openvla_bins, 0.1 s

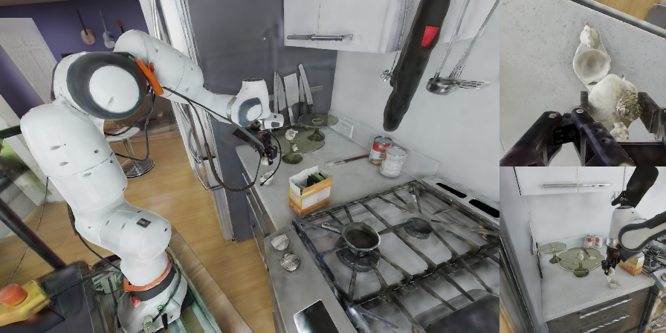R 74 -27 890, 18 77 62, -58 -42 69, 49. Camera 589, -10 -82 -56

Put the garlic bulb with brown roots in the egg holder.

128 131 128 128 128 128 26
